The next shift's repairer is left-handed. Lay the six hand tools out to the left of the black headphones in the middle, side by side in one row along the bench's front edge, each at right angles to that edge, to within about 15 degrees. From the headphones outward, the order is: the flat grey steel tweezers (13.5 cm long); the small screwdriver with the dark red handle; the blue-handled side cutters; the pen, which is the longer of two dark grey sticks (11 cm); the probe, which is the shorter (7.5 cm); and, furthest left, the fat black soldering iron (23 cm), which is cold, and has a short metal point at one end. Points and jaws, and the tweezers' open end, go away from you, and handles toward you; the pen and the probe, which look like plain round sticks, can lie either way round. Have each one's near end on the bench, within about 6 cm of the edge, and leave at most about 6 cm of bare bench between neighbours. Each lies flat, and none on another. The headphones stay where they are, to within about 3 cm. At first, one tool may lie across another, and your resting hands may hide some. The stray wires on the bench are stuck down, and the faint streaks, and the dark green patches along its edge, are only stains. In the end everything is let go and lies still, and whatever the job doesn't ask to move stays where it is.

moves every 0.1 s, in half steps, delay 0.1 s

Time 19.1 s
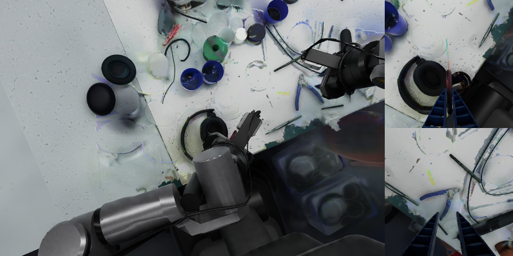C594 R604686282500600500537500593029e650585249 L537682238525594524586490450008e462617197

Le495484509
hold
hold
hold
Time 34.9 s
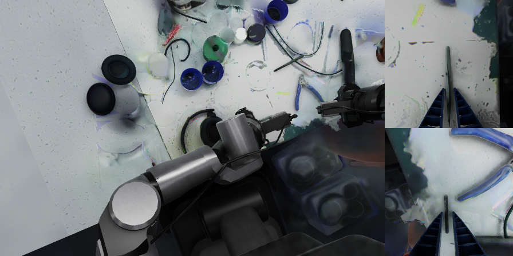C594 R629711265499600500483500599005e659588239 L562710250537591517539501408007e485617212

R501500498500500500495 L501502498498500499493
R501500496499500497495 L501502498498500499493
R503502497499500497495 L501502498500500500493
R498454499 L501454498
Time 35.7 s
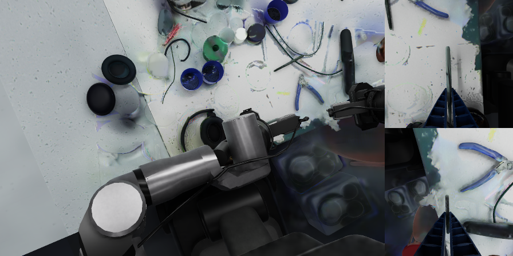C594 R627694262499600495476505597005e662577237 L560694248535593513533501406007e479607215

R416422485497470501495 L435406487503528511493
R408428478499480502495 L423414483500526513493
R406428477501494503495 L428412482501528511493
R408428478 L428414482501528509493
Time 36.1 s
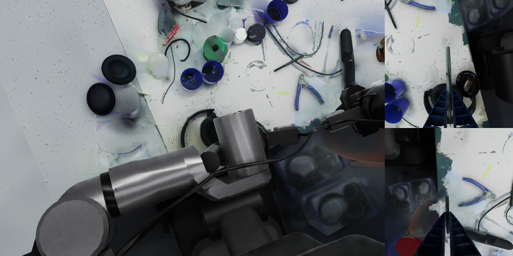C594 R609676257500600491462508592005e659573239 L544673243528596505510503400007e468591215

R408430478 L428414482499528508493
R444458490 L458448493513560506493
R478484501 L489480503525592502493
L500496500525600502493
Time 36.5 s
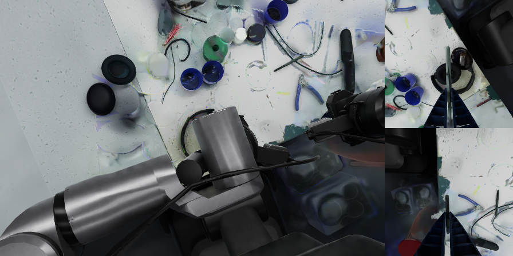C594 R597668254499600492460507592005e656573243 L535662241525597502463511408007e462582212

L499498502527600502493
L500498500527600502493
L497498501527600502493
L497498501515556501493
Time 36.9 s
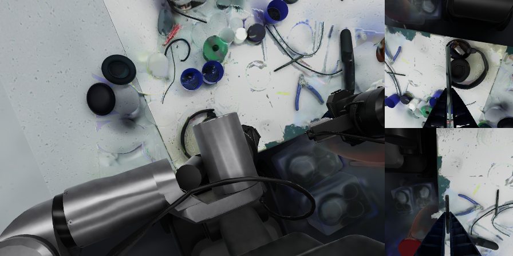C594 R597668254499600492460507592005e656573243 L535662241525597502410524464007e461581212

L497498501503510499493
hold
hold
hold
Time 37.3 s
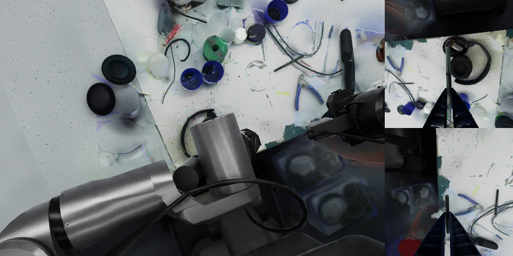C594 R597668254499600492460507592005e656573243 L535662241525597502408524468007e460582211

hold
L492508504497498501493e500504500
L470532509492498504493e499520497
L440564510485498508493e496538492
L414594499475496511493e496554488
L398612483469494511493e497564484
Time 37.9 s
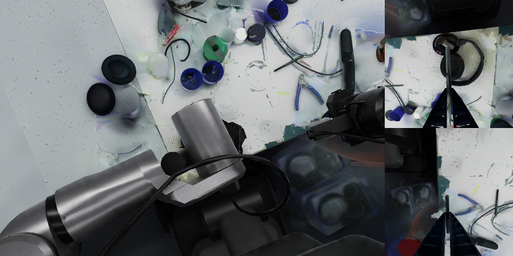C594 R597668254499600492460507592005e656573243 L524674243520598493408517466007e460588209

L389620461463494509493e496568480
L391614441462496506493e497566476
L404598433467496504493e498558474
L426576436474496502493e499544478
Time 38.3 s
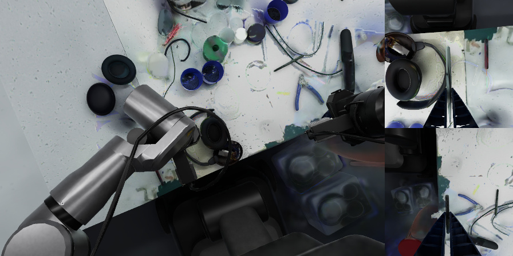C594 R597668254499600492460507592005e656573243 L501696233516594469408503462007e459599205

L456546454483498501493e500526487
L485518480494500500493e501512496
L501502496
hold
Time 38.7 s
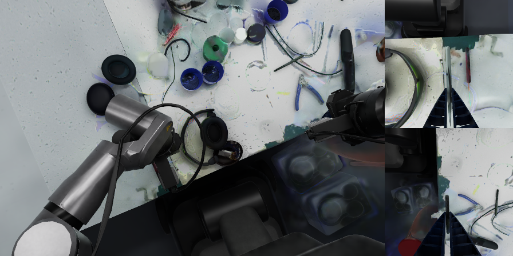C594 R597668254499600492460507592005e655574244 L496702227516591463408500461007e459604203

hold
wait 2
R496508501e496506505
R485524501501496498495e484522516
R470548501501494498495e470542528
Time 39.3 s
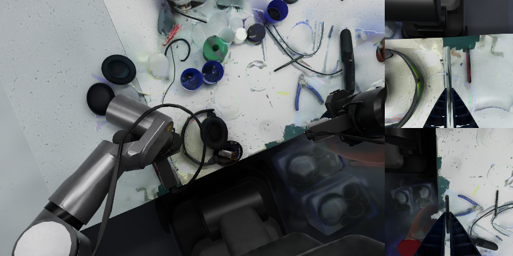C594 R596669254499600492460507591005e654575245 L496702228516592463408500461007e459604203

R455568496500492500495e455560536
R443584487501488498495e441572537
R434594476501486498495e429582537
R429594466501482498495e421584529
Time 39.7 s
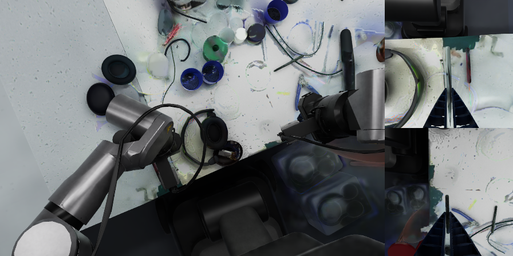C594 R585683254500600495454505589005e644587252 L496702227516592463408500461007e459604203

R427590461503482499495e418580519
R428580455504482499496e420572512
R439566457504482501496e429560504
R453550463504486501496e446544499
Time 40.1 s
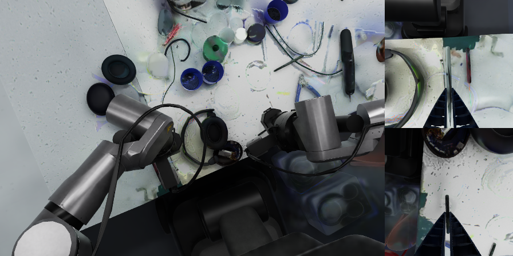C594 R570699247500600498443501582005e629602256 L496702227516592463408500461007e459604203

R474532477502492501496e467528498
R491514489e486512498
R503506499
R503504499
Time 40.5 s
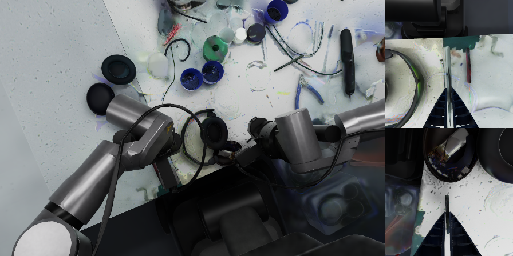C594 R564704243499600500439500579005e622607255 L496702227516592463408500461007e459604203

R503504499
R505504497
R505504497
R503502499
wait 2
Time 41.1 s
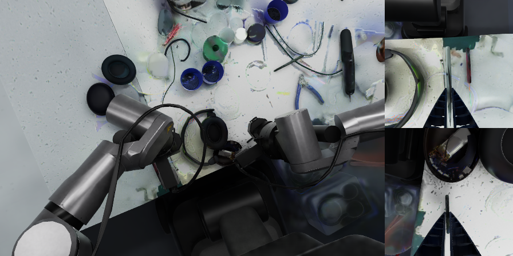C594 R564705243500600500439500579005e622607255 L496702227516592463408500461007e459604203

R500506500 L500510500
R500510500 L500518500
R501512498 L498522499
R501512498 L497522497
R501514498 L497522497e511498512
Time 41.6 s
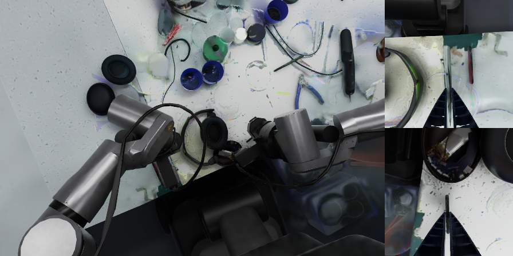C594 R564707243500600500439500579005e622608255 L496705228516592463408501461007e460605203

R500514500 L499522497e512496515
R501514498e491498503 L495518503
R501514498e489498503 L497516501
R499510504 L498512499
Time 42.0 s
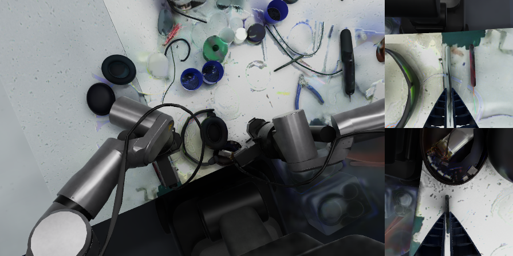C594 R565710243500600499439501579005e621609255 L496709228516592463408500461007e462606205

R497506503 L499510497
R497502501502500501519 L498506499500500500516
R498500499500500500519 L499504497500500500516
R499500497500500500513 L499504497500500500512
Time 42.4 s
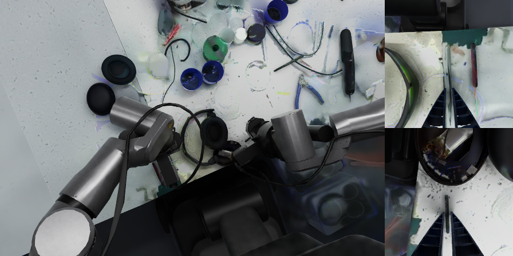C594 R565711243500600500439500579016e620609255 L496710228516592463408501461015e462607205

L496504499
L496502499
hold
hold
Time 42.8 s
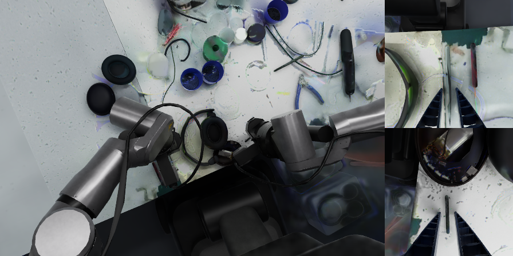C594 R564711243500600500439500579023e621608255 L496710228516592463408501461022e462606205

R500482500 L500482500
R500464500 L500464500
R515430520500514500540 L518430508501488509508
R529406535499528497540 L542406514501476515508e492426525
R541404554501532498540 L566410522505476516500e511426537
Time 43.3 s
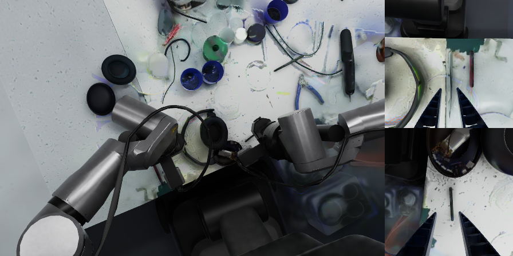C594 R568701243501600498445502583047e624603256 L499701227515592463411496454027e460601206

R548412560500532500531 L575424523507476517500
R556414561501534498519e558412498 L588430521506478515500
R556414561503534499506e553412492 L589430523506476513500
R555414562503534499500 L591430524509476511500
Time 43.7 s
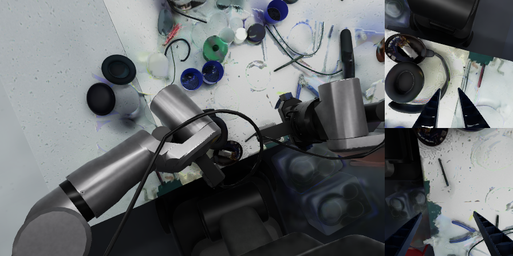C594 R579683253503600496467505594087e636588257 L515685231510595469424488436029e465589214

R556414561503534499500 L590430521509476511500e560440541
R531448540505552497500 L554458514504488506500e542452526
R506482519505572497500 L512486508
R496496505503572499500 L496500501
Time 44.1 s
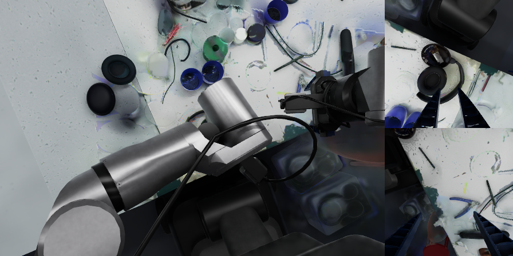C594 R588671262503600496509504599087e644577253 L528675235508596474434486426029e474581220

R497498503503572499500
R497500501503540499500e495490503
R499500502500508500500e495488503
R499496504
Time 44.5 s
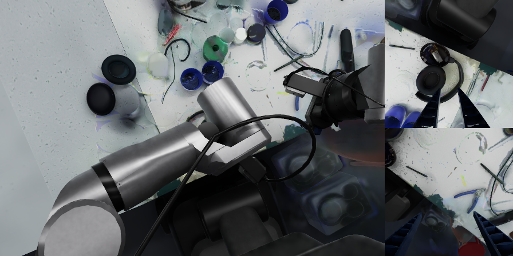C594 R588671262503600496540503592087e643577253 L528675235508596474434486426029e474581220

R499496504
hold
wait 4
R501514509502512501500e500508500
R509552530501542504500e503526499
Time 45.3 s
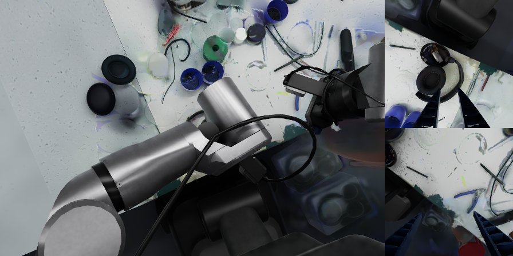C594 R587671263503600496542502591087e643577253 L529675235508596474434486426029e474581220

R528598549499572504500e506550496
R560632560500592500500e508564490
R586642552501592498500e512568483
R600626535502578494500e513558481
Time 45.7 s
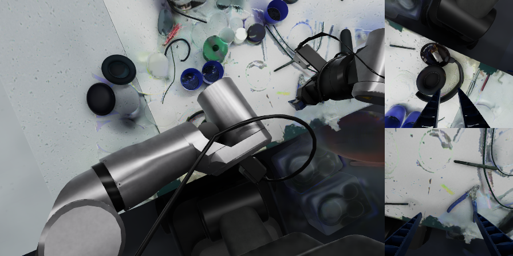C594 R596694277497600499587503549087e644586252 L529675235508596474434486426029e474581220

R577584515502550494500e509538484
R534536499501518496500e504518493
R506510496
R497502497
